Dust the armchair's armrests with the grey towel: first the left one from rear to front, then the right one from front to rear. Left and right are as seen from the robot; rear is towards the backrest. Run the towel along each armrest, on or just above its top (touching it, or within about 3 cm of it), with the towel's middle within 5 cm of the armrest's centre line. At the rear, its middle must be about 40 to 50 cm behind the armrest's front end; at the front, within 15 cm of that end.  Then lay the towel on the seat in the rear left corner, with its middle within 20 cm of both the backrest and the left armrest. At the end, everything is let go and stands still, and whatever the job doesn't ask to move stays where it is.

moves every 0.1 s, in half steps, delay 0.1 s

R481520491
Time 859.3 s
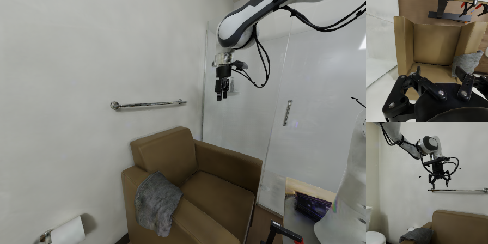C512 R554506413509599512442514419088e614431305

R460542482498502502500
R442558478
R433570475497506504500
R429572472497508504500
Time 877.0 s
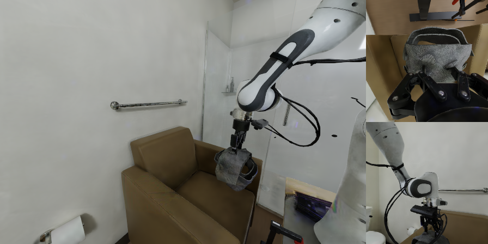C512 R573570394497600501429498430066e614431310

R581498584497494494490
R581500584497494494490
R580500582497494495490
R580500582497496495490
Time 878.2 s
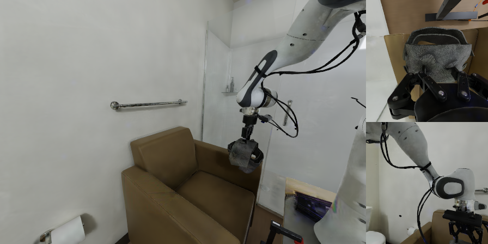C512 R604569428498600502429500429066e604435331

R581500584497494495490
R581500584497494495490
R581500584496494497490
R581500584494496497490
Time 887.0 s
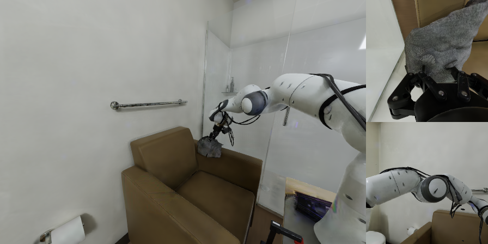C512 R571601514475594525430501428066e595503385

R501502496
R501502496
R501502496
hold
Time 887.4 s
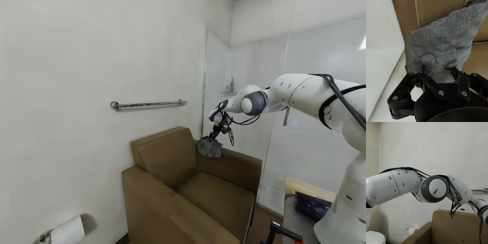C512 R571601514476594525431502428066e595503385

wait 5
R512460487496500497490
R521418477493500495490
R531378466489500492490
R538348459489500492490
R530342442487500490490
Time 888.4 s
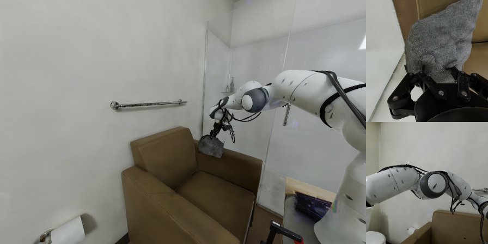C512 R573593513478595522431501428066e594498384

R520350426486500488490
R496390411487500488490
R473428401489498490490
R461458400491498491490
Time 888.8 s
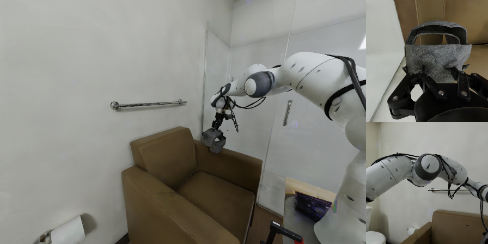C512 R574573506483597516431500428066e593482379

R457478401491498493490
R455484405493500493490
R456486409497500494490
R455484413499500494490
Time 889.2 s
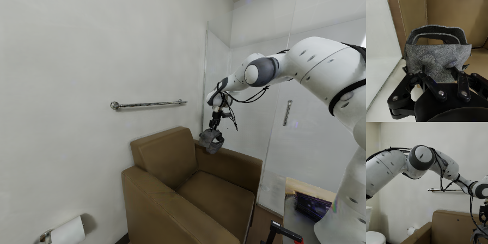C512 R565572492487599509431498428066e587472372

R455484415499500494490
R455484417499500494490
R452486421501498494490
R452488423501498494490
